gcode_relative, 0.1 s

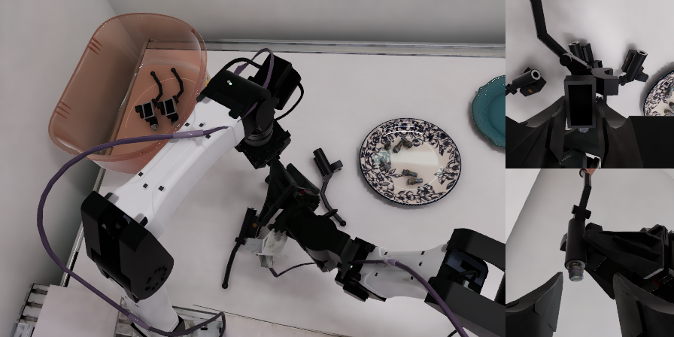R 309 84 182, 77 62 -13, -22 45 87, 51. L 345 114 183, 30 16 -94, 63 -78 7, 28. Camera 2 3 876, 40 18 -90, 7 -98 -16

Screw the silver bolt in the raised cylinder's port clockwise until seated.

T1 G91 G1 X0.0 Y0.0 Z0.0 A0.0 B0.0 C0.0 S51.5
T2 G91 G1 X0.0 Y0.0 Z0.0 A0.0 B0.0 C0.0 S0.0
